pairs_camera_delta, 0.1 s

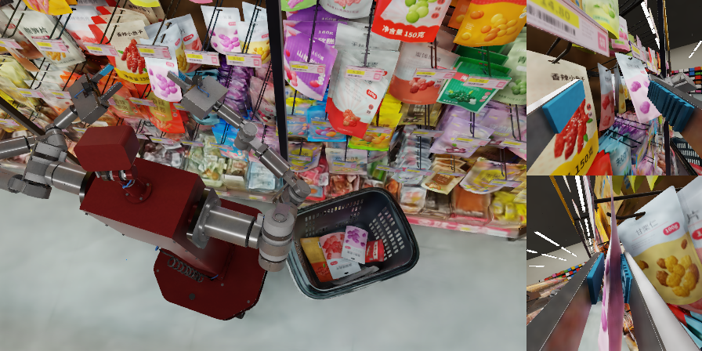R -284 -323 1178, -80 -60 -3, 43 -61 67, 18. L -493 -325 1218, 80 -56 -24, 48 82 -33, 74. Base. Head 19 26. Camera 2044, -9 -39 -92

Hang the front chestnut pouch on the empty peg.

R: position x=+1 y=-1 z=+4 rotation rx=+0.6 ry=+0.2 rz=+0.4 grip=-15 | L: position x=+0 y=+0 z=+0 rotation rx=+0.1 ry=+0.0 rz=+0.0 grip=+1 | base forward=+0 left=+0 turn_left=+0.0 | head pan=+0.0 tilt=+0.1
